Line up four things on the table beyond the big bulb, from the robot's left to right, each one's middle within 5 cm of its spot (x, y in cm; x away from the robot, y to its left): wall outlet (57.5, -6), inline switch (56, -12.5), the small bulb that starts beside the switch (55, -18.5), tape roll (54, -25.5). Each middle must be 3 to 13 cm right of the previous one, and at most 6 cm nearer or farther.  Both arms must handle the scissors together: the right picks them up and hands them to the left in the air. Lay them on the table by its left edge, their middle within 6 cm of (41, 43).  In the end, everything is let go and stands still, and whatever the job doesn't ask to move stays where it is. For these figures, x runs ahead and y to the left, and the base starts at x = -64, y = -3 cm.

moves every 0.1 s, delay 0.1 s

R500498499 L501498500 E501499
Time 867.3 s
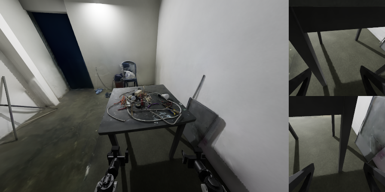C531 R579660326500539592600499500089e572647168 L457658328502537593600498498089e461648169 E500531

R500498497499499499500 L501495500499501501500
R502496495497499499500 L502491500497501501500
R502493494496498499500 L504488500496501501500
R501489494496497499500 L505483501497501501500
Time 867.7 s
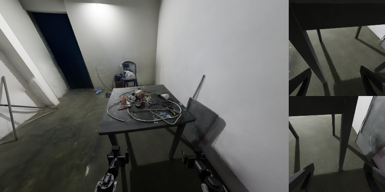C531 R579658325499541591600499502089e574647168 L459658327503542591600497498089e461648170 E500531

R503489493496497498500 L505481501497501502500e490503508
R503488492496497498500 L504482501496501502500e488504510
R503488492496497499500 L505482501496502501500
R503488493496498499500 L504481502496502502500
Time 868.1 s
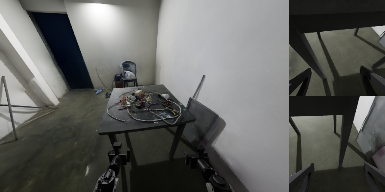C531 R581653323497547588600498505089e578647168 L461652327504548587600498497089e460649173 E500531

R503489492496498498500 L505481501496502501500
R502489492496497498500e518498500 L505481501496502501500
R503488492495497499500 L505481501496501502500
R504488492495497498500 L506482502496501502500
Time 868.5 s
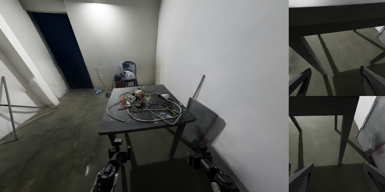C531 R582649320495552585600497508089e582646168 L463648327505554584600499495089e458651177 E500531

R503488493496497498500 L506481502496502501500
R502488493496497498500 L504481502496501502500e385490534
R503488493496497499500 L506482500493503502500e367483543
R504487493496497499500 L504480499491503504500e361476556
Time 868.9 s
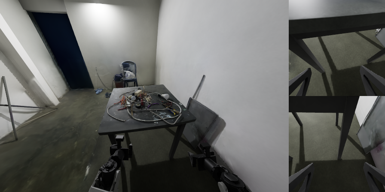C531 R583645317493557582599496511089e589646169 L466643328505556582600497496089e448651183 E500531

R503488493495497498500e570482504 L506478498489504504500e368472565
R503488493495497498500e597469506 L507477497488504505500e376468571
R507488491494497496500e612459509 L506477496486504506500e386465576
R507486487492496496500e602447507 L506476495485504507500e406459570
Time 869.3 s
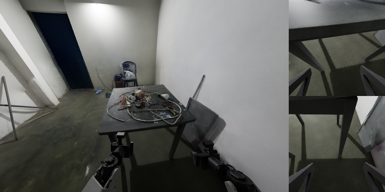C531 R585640317492559581599497513089e602641171 L468639328507560580600495494089e427647193 E500531

R506486484491495496500e590436504 L506475496485504507500e427453559
R506485483490495496500e579427502 L505474497486504507500e445449547
R507486483490495495500e569426502 L503475500491506506500e462450534
R505493487493496496500e556430501 L499478503495502505500
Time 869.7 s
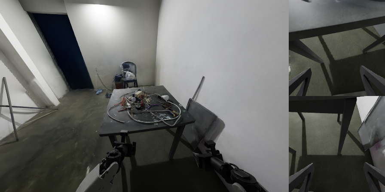C531 R591639314490565575598496517089e628629172 L476638328509572569599499489089e415641207 E500531

R506495488493496496500e546433501 L498481504497501503500
R505498490495498497500e534440501 L503487500495500502500
R506492492496499497500 L504485500496501501500
R503492494497499499500 L501484502497500502500
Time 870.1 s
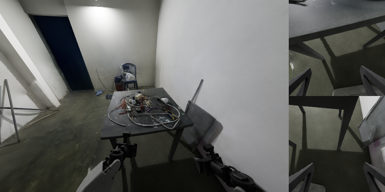C531 R586650308489569572598494521089e636623170 L471647324508575565599500489089e407642205 E500531

R503490492496498499500e523447504 L504482503496500502500
R504489490494497499500e530442508 L504480503497502501500
R506490492496497497500 L503482503496501502500
R507488494497498497500 L502481503497501501500
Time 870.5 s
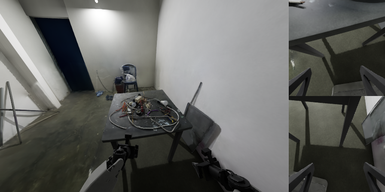C530 R588654310487573567597495524089e642615175 L475651329509579561599499487089e409640211 E500531

R505491495497500498500 L501485502496500502500
R502491490495498499500e519449509 L503482502495501503500
R504488490495497498500e525443512 L504480502497502501500
R507488494497498497500e523446513 L502481503496500502500
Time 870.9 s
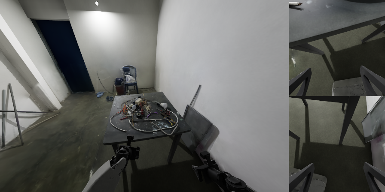C531 R590668305485576563597498526089e648616176 L479663328509582557599499485089e411645212 E500531

R509487494497498497500 L501481503495500503500
R506488491494498498500 L503481503496502501500
R503489493496498499500 L503482502496500502500
R504488494496497498500e513455512 L501480504497501502500
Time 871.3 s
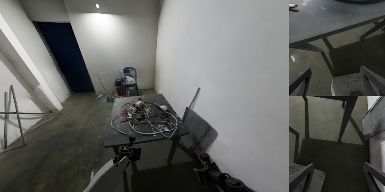C531 R592670303487579559596495528089e654606180 L479665327508585552599499485089e411641213 E500531

R503491495497498499500e512457513 L500485502496500503500
R507485497496498498500 L504482502495500502500
R509482497496498497500 L502479505497501501500
R505486496497498498500 L503481503497501502500
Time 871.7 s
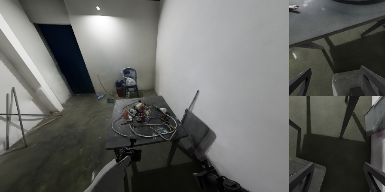C532 R591682301487583554595496530089e654607183 L479677328508588547599500484089e409645217 E500531

R505486496496497498500e509459514 L502480503496500502500
R506486494494497498500e512456517 L502480503496502501500
R507485499496497498500 L503483503496501502500
R509483501497497498500 L501479505496500502500
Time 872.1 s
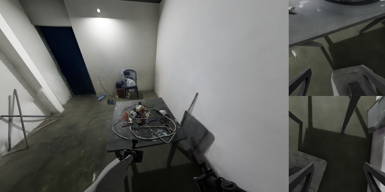C531 R598688298486587548594497533089e660604186 L486681328508590542598499482089e414643220 E500531

R508482498495497498500 L500478505496500503500
R506482493493496498490 L504478504496502500500
R505487496495497498490e505464514 L502480504496500502500
R507486499496498498495e506463517 L500480505496500503500
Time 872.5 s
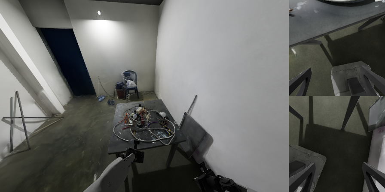C531 R593695296486590542593498536079e655605189 L482688329509592537598499480089e409645224 E500531

R509482500494497498494 L502480504497502502500
R508484501496497498494 L503482502496501502500
R509483503496497497500 L500479506497500502500
R509482500494497497494 L502479504496500502500
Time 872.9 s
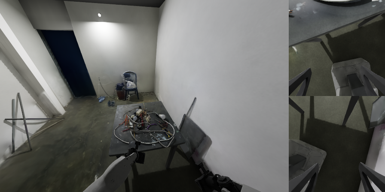C531 R596704297487592536591497541073e657607196 L481697328506594533598500481089e410646226 E500531

R506482496492496498494e505463519 L505476503495501502500
R508480500493496498491e507461522 L504476505496502500500
R509483503496497498494 L500480506497500502500
R512482506497498497500 L500480506497500503500
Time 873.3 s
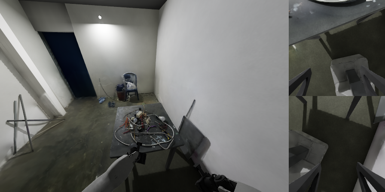C532 R597710293486596524589502545061e658608200 L485702329507596527598499479089e412647230 E500531

R507487502498499498500 L501485503497500502500
R501492498e502485506 L502487501
R499495497e504491504 L499489504e495494503
R501497498 L497493503e493500502
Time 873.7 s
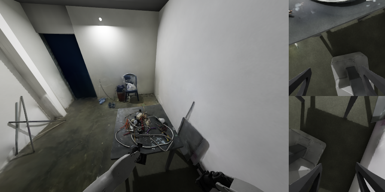C531 R599716297486597521588502548060e661611207 L488707330505597524598499481089e416648232 E500531

R504498501 L497495503e494503501
R504498501e504500500 L496496502e494504499
R502499499 L497497501e495504499
R501499498 L498497501e495505499
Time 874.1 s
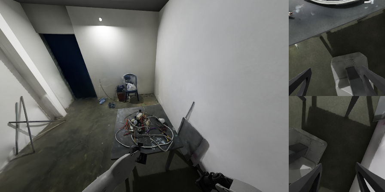C531 R600716297486597522588502547060e661611207 L487708330505597524598500480089e416648233 E500531

L499497501e496505499
Re503502500 L500497500e497505499
Re503502500 L500498500e497506499
Re503502500 Le497506499
Le497506499
L500498501e497506499
Le497506499
Le497506498
Le497506498
Le497506498
E414659
E414659
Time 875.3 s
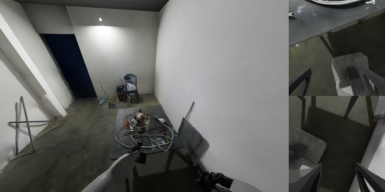C531 R600716297487597522588501547060e661611207 L487708330505597524598500481089e416647233 E494543

E447619
E493543
hold
hold
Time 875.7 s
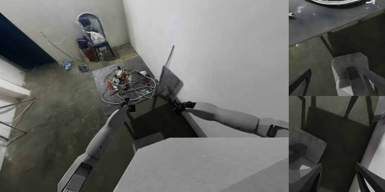C563 R579708314481597517571501570060e662603245 L461700314498597525600500509089e419639202 E483563

hold
B505499503
B510498505
B515497507
B518496507
B519496509
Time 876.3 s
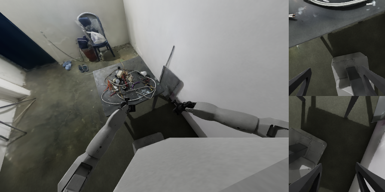C563 R578708317481597517571501570060e661603247 L460700316498597525600500509089e419639202 E483563

B520496509
B520496509
B520495509
B520495508
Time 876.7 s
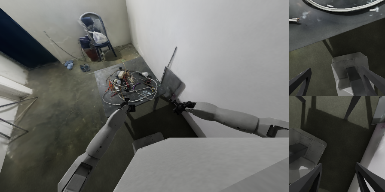C562 R582703315481597517571501570060e665598245 L464695315498597525600500509089e422635202 E483563

B519495508
B519495508
B519496509
B520496509
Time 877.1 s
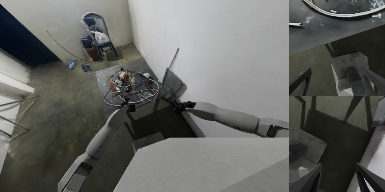C563 R576707315481597518572501570060e659601245 L458699315498597525600500508089e416638202 E483563

B520496509
B520495508
B520495508
B519495508
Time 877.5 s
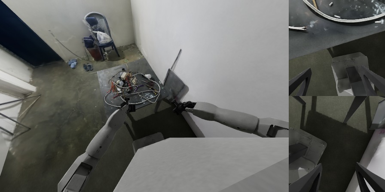C562 R575706318481597517571501571060e659600249 L457697317498597525600500509089e416637204 E483563

B519495509
B519495509
B520495509
B520495509
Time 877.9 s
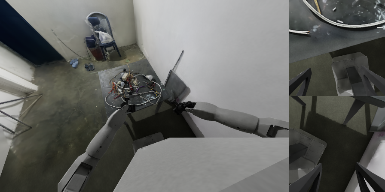C562 R579708319481597517570501571060e663602250 L461699317498597524599500510089e421639204 E483563

B520495508
B520495508
B519496508
B519496508
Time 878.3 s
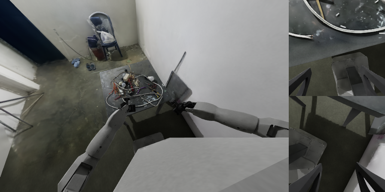C563 R579708315481597517571501571060e663602246 L461699314498597525600500510089e421639200 E483563

B519496509
B519495509
B520495509
B520495509
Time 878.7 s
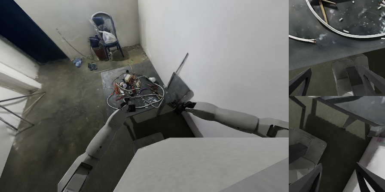C562 R580708316481597517571501570060e663602247 L462700316498597525600500509089e420639203 E483563

B520495508
B520495508
B519495508
B519495509
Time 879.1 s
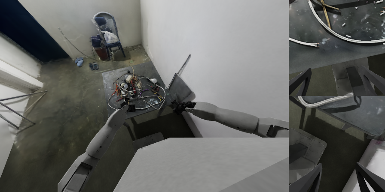C563 R579705316481597517570501571060e663600248 L461697314498597524599500510089e421637201 E483563

B519495509
B519495509
B520495509
B520496508
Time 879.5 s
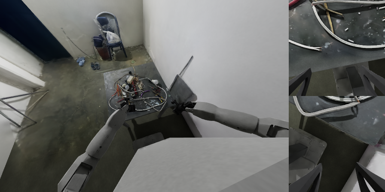C563 R577704319481597517571501571060e661598251 L459695318498597525600500510089e419635205 E483563

B520496508
B520496508
B519496508
B519496509
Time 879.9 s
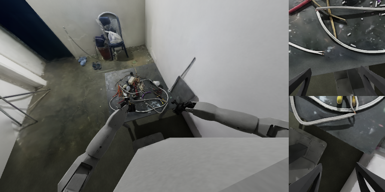C563 R577708316481597517570501571060e661603247 L459700314498597524600500510089e419640201 E483563

B519496509
B519496509
B520496508
B520496508
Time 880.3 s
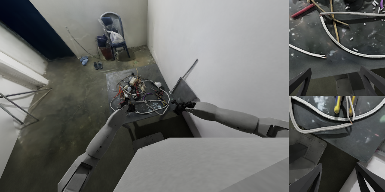C563 R576707316481597517571501570060e660601247 L458699315498597525600500509089e417638202 E483563

B520496508
B520496509
B519496509
B519496509
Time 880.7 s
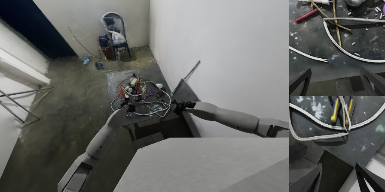C562 R576704319481597517571501571060e660598250 L458695318498597525600500509089e418635205 E483563

B519496509
B520496508
B520497508
B520497508
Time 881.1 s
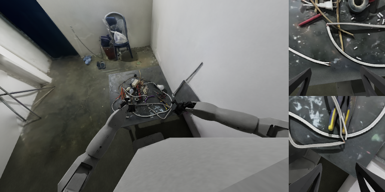C563 R578706317481597517570501571060e663600249 L460697315498597524599500510089e421637201 E483563

B520497509
B520497509
B520498509
B520498508
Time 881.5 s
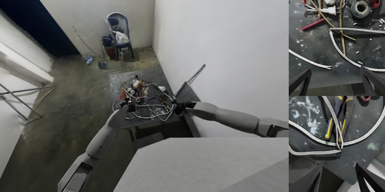C563 R580707315481597517571501570060e664601246 L462698315498597525600500509089e421638202 E483563

B520498508
B520498508
B520498508
B520498509
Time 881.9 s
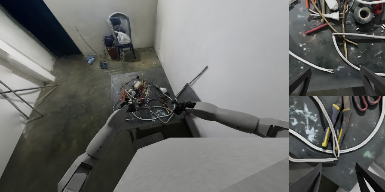C563 R580710315481597517570501571060e664605246 L462702313498597524600500510089e422642200 E483563

B520498509
B520498509
B520498509
B520498508
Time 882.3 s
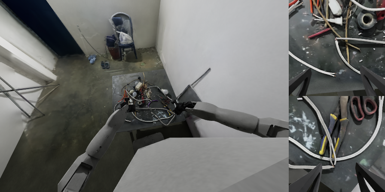C563 R576706315481597517571501570060e659600245 L458697315498597525600500508089e416637202 E483563

B520498508
B520498508
B520498508
B520498509
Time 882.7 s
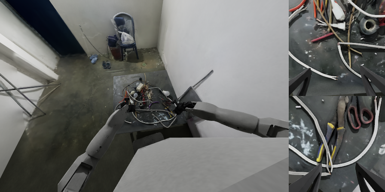C563 R578707317481597517571501570060e661601247 L460699317498597525600500509089e418638204 E483563

B520498509
B520498509
B520498509
B520498508
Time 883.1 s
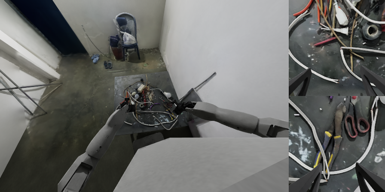C563 R578705317481597517570501571060e663599248 L461697315498597524600500510089e421636202 E483563

B520498508
B520498508
B520498509
B520498509
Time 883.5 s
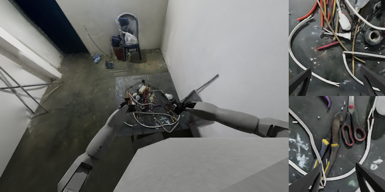C563 R580704315481597517571501571060e664598246 L462695314498597525600500510089e421635200 E483563

B520497509
B520497508
B520497508
B520498508
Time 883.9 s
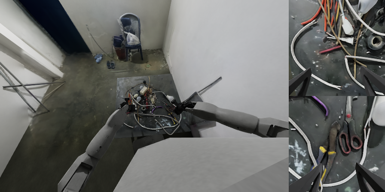C563 R578702314481597517571501570060e662597245 L460694313498597525600500509089e419634200 E483563

B520498509
B520498509
B520498509
B520498509
